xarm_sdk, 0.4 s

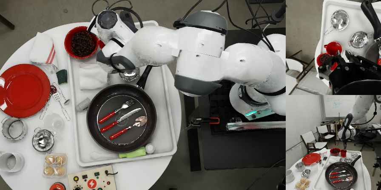R 532 -287 147, 3 -12 -99, -24 96 -12, 29. Camera 444 244 1497, -2 -22 -98, -100 8 0
arm.set_servo_cartesian([531.9, -286.8, 147.3, -173.1, -0.3, -165.9])
arm.set_gripper_position(275)

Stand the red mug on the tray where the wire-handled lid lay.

arm.set_servo_cartesian([503.7, -266.7, 181.0, -174.3, -0.2, -166.5])
arm.set_gripper_position(279)
